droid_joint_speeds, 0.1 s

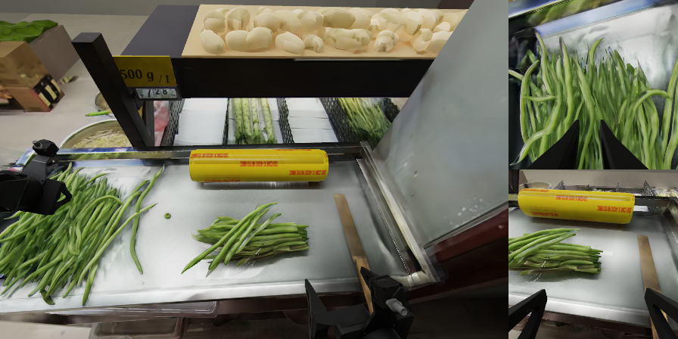R joints -4 21 -17 -113 -31 15 61, 438 -329 128, 87 14 -48, 16 -99 0, 99. L joints 66 -30 -72 64 60 24 -64, 642 241 78, 45 8 -89, -16 -97 -17, 21. Camera 367 -176 523, 61 -5 -79, -4 -100 3

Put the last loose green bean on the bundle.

[0.00, 0.00, 0.00, 0.00, 0.00, 0.00, 0.00, 0.00, 0.00, -0.01, 0.00, 0.00, 0.00, 0.00, 0.00, 0.78]
